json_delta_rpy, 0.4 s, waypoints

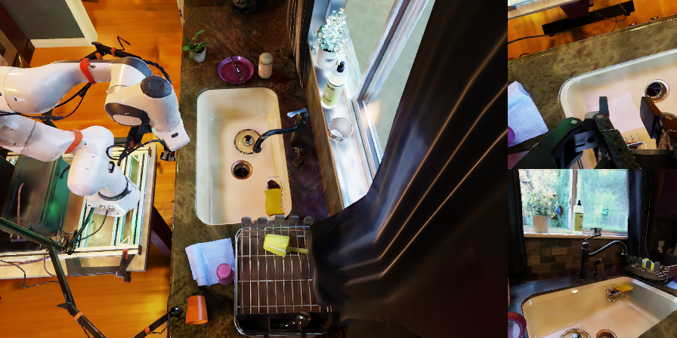R 290 -1 338, -7 4 -100, 24 97 3, 36. Camera 522 -549 1284, 3 45 -89, 100 -3 2

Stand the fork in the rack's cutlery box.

{"arm": {"position": {"x": 44.0, "y": 154.1, "z": -41.4}, "rotation": {"roll": 3.9, "pitch": 7.1, "yaw": -11.4}}}
